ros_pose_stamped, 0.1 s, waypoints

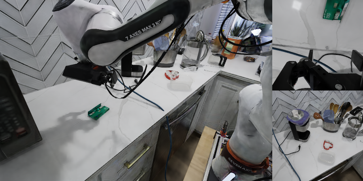R 575 155 145, 12 -41 -91, 96 28 0, 76. Camera 150 513 458, 49 -69 -53, -80 -60 5
pose: {position: {x: 0.5753, y: 0.1546, z: 0.1453}, orientation: {x: 0.587, y: 0.780, z: -0.132, w: 0.173}}
gripper: {position: 0.0759}

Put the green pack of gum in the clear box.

pose: {position: {x: 0.5823, y: 0.1839, z: 0.1180}, orientation: {x: 0.620, y: 0.754, z: -0.139, w: 0.167}}
gripper: {position: 0.0762}
